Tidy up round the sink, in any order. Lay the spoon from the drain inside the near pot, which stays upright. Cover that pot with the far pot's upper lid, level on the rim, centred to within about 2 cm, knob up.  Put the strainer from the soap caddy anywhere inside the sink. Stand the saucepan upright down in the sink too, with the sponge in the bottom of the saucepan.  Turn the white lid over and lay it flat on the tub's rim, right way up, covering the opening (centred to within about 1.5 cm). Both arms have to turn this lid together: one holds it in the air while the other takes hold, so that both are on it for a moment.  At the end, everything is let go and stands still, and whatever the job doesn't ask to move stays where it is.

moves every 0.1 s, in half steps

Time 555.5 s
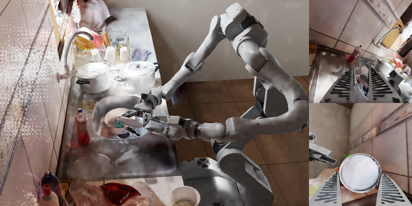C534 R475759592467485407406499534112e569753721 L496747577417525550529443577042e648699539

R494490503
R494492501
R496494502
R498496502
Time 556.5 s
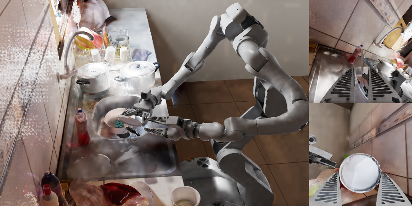C534 R474757593466484407406499534112e569753721 L493749578416526548527443578039e646700538

L448510534498500500488
L448502534500502502491
L468500517
L487494505
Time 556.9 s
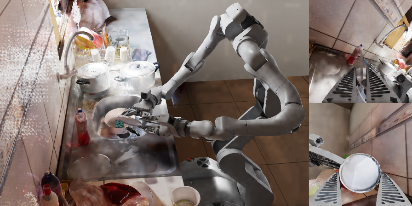C534 R474757593466484407406499534112e569753721 L485751583417526548527444578027e638701535

L498496500500500500472
L500500502500500500472
L502500502500500500492
L502500500500500500494
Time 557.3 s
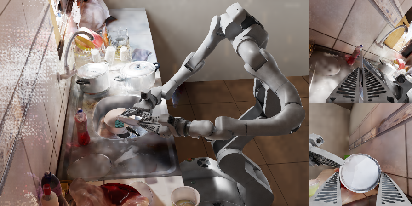C534 R474757593466484407406499534112e569753721 L485750583417526548527443578006e638701535

L500500500500500500494
L500500500500500500494
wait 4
R500500500500500500514
R500500500500500500507
R500500500500500500505
hold
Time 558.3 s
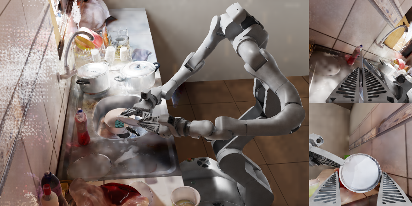C534 R474757593466484407406499534117e570753722 L485750583416526548527443578006e638701535

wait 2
R509504525
R518510552500502498500
R534516590507508495500
R543516618513516491500
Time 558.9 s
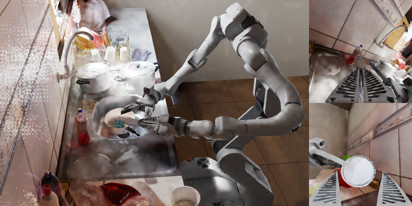C534 R477756606461486409408500539117e576752734 L485750583416526548527443578006e639701536

R550518628524524487500 L515502477488500501494
R554516627530530481500 L529502453478498502494
R550516596528524485500e578442609 L553514436459498504494
R545520565521516488500e559454569 L569526423443498504494
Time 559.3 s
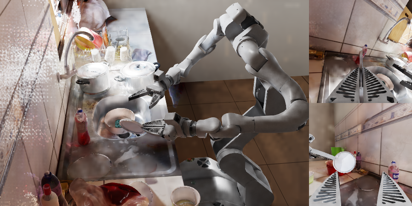C534 R483755628444503417417499556117e590742759 L491750571415534540528465589006e647697538

R531522530511508491500 L579530420439496503494
R517516508505500494500 L581530424439496503494
R504510500 L579526424437496505494
R502508498 L579524424437496505494
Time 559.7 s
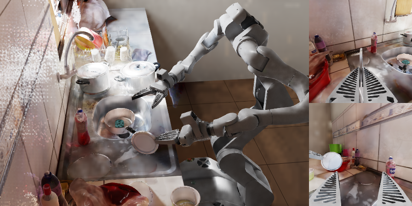C534 R486756631442507419418500558117e593740763 L506756554412544519526511596006e663691546

R502506498 L577522422437494507494
R502506498 L577520420437494507494e564476555
R502504498 L577522422439496505494
L577518420437496507494
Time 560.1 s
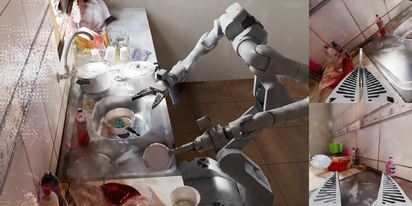C534 R486757631443508419418500558117e593740763 L521759537410543495522556580006e674686555

L577522420437496507494
L577524420437494507494
L571530421437494507494
L567536425437496507494
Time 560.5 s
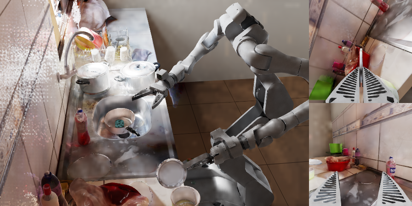C534 R486757631443508419418500558117e593740763 L535765520408530474516588545006e679687562

L558544432439496507494
L551550437441496507494
L538540450455496507494
L525528460467496504494e491554509
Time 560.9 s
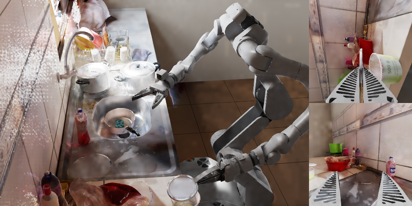C534 R486757631443508419418500558117e593740763 L545773510408515464512599510006e678697564

L510514479484496502494
L503504490
hold
hold
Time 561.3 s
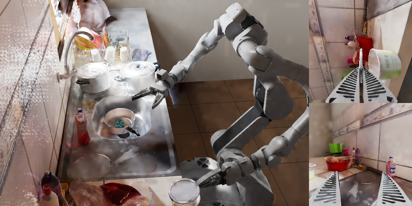C534 R486757631443508419418500558117e593740763 L546774508408512462511599506006e678701565

hold
L500520502
L500538502
L500540498
L498534498
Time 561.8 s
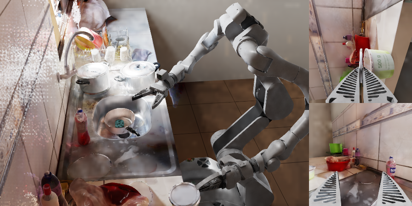C534 R486757631443508419418500558117e593740763 L546781507408512462511599506006e676705565

L496520502
L496506502
hold
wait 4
L500498502500502500514
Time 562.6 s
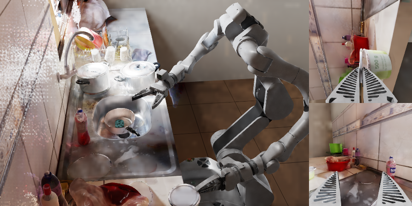C534 R486757631443508419418500558117e593740763 L546782508408512462511599506007e675706565

L500496502498502502508
L512498503498502500506
L521500506
L543494515
